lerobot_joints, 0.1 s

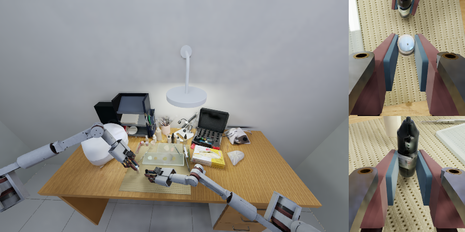R joints 130 -85 -148 -83 43 42 -7, 504 163 37, 40 76 -51, 88 -47 0, 17. L joints -130 -53 148 -108 -71 80 47, 519 233 87, -8 -41 -91, -98 22 -1, 16. Torso joints 515. Base. Camera 110 0 734, 82 0 -57, -1 -100 -1
{"right_j1.pos": 130.5, "right_j2.pos": -84.9, "right_j3.pos": -147.8, "right_j4.pos": -82.8, "right_j5.pos": 42.9, "right_j6.pos": 41.7, "right_j7.pos": -7.5, "right_grip.pos": 22, "left_j1.pos": -130.1, "left_j2.pos": -52.6, "left_j3.pos": 147.9, "left_j4.pos": -107.7, "left_j5.pos": -70.7, "left_j6.pos": 80.2, "left_j7.pos": 46.7, "left_grip.pos": 20, "t1.pos": 515.0, "forward.pos": 0.0, "left.pos": 0.0, "turn_left.pos": 0.0}

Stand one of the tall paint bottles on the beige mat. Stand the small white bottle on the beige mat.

{"right_j1.pos": 130.5, "right_j2.pos": -84.9, "right_j3.pos": -147.8, "right_j4.pos": -82.7, "right_j5.pos": 42.9, "right_j6.pos": 41.6, "right_j7.pos": -7.5, "right_grip.pos": 14, "left_j1.pos": -129.9, "left_j2.pos": -52.5, "left_j3.pos": 147.9, "left_j4.pos": -107.8, "left_j5.pos": -70.6, "left_j6.pos": 80.0, "left_j7.pos": 46.6, "left_grip.pos": 12, "t1.pos": 515.0, "forward.pos": 0.0, "left.pos": 0.0, "turn_left.pos": 0.0}
